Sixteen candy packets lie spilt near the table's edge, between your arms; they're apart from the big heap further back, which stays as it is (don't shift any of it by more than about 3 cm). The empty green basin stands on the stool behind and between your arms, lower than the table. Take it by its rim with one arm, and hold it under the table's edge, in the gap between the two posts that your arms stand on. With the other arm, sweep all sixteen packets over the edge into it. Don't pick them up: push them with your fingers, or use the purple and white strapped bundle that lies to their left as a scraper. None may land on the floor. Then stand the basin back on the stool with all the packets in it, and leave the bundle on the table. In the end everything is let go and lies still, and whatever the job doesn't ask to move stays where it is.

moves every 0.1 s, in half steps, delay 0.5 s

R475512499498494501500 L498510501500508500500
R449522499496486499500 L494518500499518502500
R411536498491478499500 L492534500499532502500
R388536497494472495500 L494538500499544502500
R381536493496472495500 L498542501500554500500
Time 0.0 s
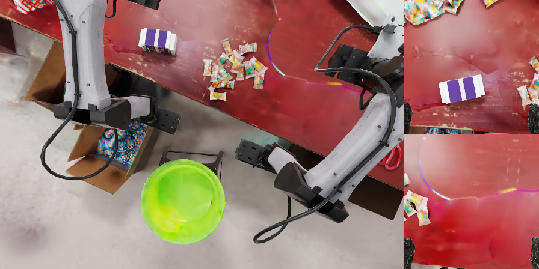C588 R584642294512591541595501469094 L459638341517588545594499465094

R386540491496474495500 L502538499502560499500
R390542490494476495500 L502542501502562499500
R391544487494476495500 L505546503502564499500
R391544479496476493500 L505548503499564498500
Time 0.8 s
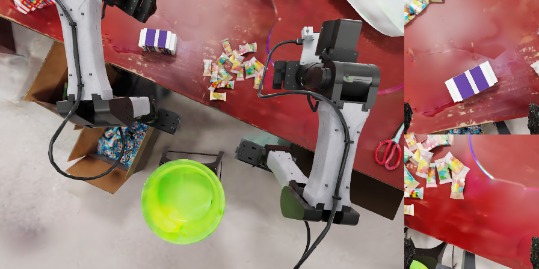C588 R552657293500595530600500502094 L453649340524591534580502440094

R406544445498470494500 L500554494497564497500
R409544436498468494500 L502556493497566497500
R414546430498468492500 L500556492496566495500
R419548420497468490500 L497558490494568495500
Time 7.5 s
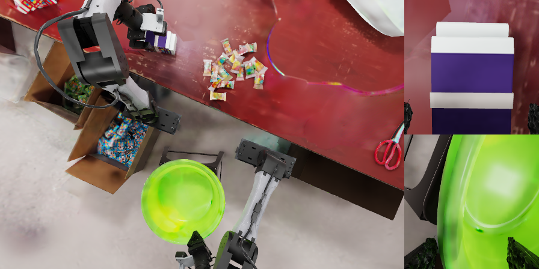C588 R488748146485589543463455581058 L450702340534594494486499401094

R494552514 L512530490
R496546514 L509524489
R496540514 L509518489
R496536516 L507514488
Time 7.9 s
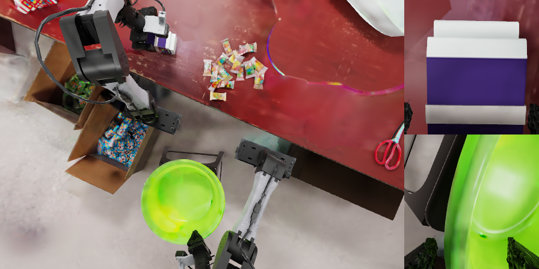C588 R487751145483590541463456581058 L451706340534594494486499401094

R496536516 L507514488
R496536516 L508514485
R496536516 L508514485
R498532515 L507510488
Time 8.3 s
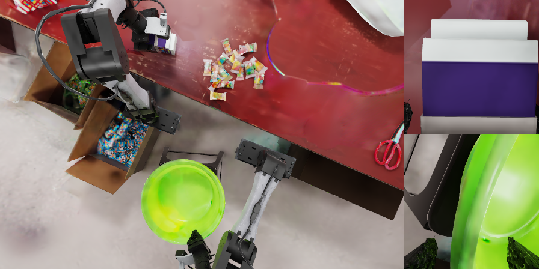C588 R487753145483590540462456582058 L451708340534594495486500401094

R496518507 L503504497
R494502500
R495496497
R497496497
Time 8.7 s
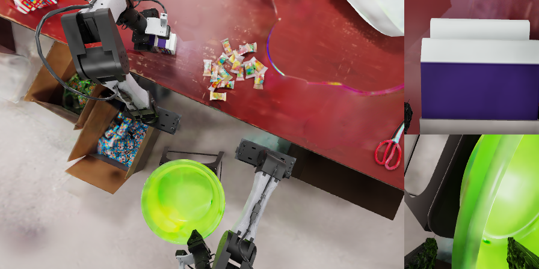C588 R487754145483590541462456581058 L451709340534594494486499401094

R499496496
R499496498
R499496498
R499496498
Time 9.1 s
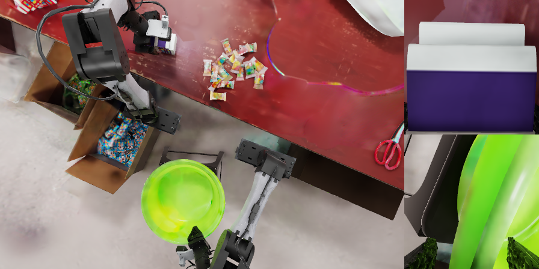C588 R487758147483589543463454581058 L452710339534594494486499401094

R499496498
R499496498
R499496498
hold
R499496498
R499496498498500501460 L499500498498500501460
R499498498498500501460 L499500498498500501460
R499498498498500501462 L499500498498500501477
R500498500500500500481 L500500500500500500492
R501496498499498498486 L500500500500500500492
R502496499499498498486 L500500500500500500492
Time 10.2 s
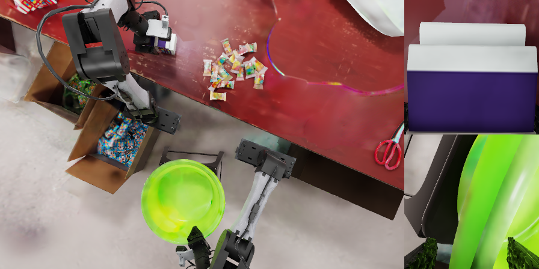C588 R487758147483589542463454581048 L452710339534594494486499401084

R502496499499498498486
R502498499
R502496499
R502480499499500498490 L500484500
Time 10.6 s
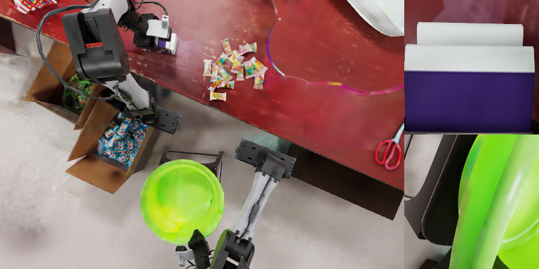C588 R487758147482589542463454581015 L452710339534594494486498401060

R501462502499502498490 L500468500
R499436511499508498490 L509442501
R498410520499512498490 L518416505
R498406542501520502490 L545412516502502501490
R497412564504524505490 L563418522507504502490
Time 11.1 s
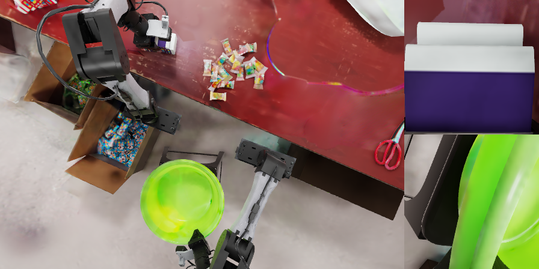C588 R487758147482589542463454581014 L452710339534594494486498401060

R495434560506522506490 L557434516506502500490
R497460566507524508490 L560448517
R500476569505526509490 L563454522506496498490
R504476566505524509490 L561456527508496498490
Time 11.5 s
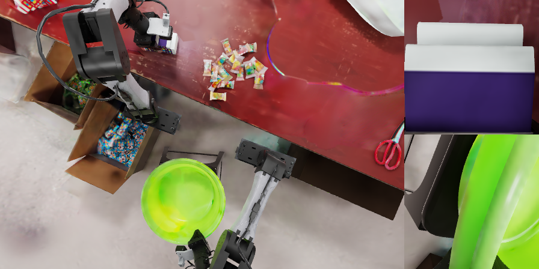C588 R487754148486591540463458583014 L454706339534593490485495401060

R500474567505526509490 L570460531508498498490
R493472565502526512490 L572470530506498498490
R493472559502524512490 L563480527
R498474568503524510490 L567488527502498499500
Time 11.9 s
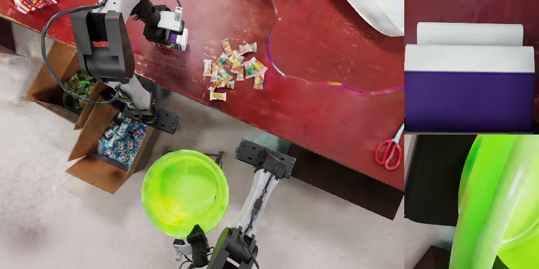C588 R488747158491590542470457585014 L464702340533594488481495402060

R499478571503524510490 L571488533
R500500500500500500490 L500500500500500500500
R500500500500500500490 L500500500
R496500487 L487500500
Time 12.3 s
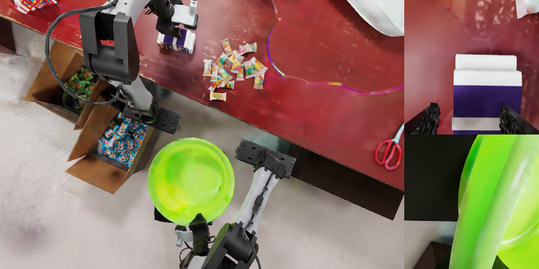C588 R490747170496590544478457587014 L476698343533594490478497403050

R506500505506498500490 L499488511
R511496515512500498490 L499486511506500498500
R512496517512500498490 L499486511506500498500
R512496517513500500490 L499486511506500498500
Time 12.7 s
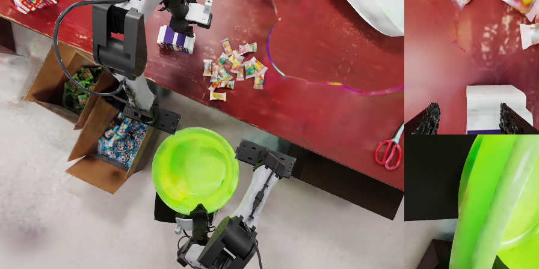C588 R490747177499591542484458590014 L484699344532594486476494403050

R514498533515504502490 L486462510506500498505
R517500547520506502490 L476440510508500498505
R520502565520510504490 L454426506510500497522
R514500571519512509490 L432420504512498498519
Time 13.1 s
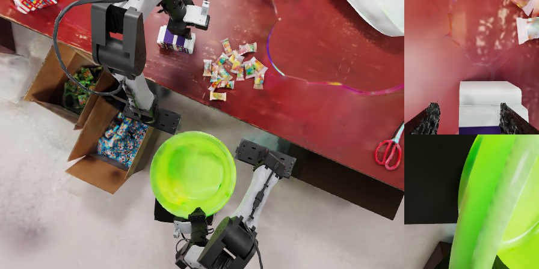C588 R489748174498593538484462591014 L483700343532594486477493403050

R507496569518514511490 L424422498512498498509
R498488568513514515490 L421430495512500498521
R490482568507516517490 L418438492510502499521
R486478565505514517490 L424446492510502499511
R488476571505516515490 L450456494510504499500
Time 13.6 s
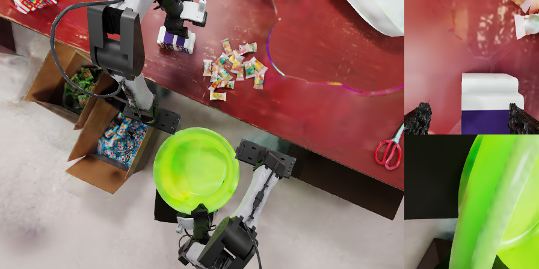C588 R493749180501590543483458589014 L479695344532594487479494403068

R489478574505514515490 L477466494508506500500
R488480564504512513490 L492472494508506500500
R490480570506510513490 L495474497506504500500
R491480574504508513490 L496474499508504500500
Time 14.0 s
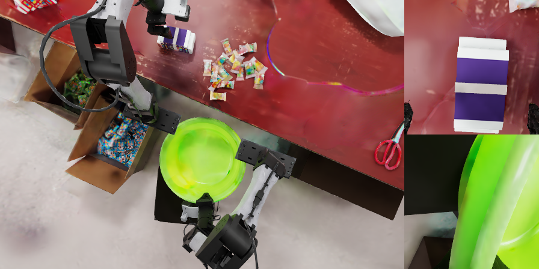C588 R498751191504588548488453587014 L467688344533594491483497402093

R491482566504506511490 L496474499508504500500
R493482571505506511490 L496478501506502500500
R489484566505506511490 L498484501
R491484566505504511490 L498496501
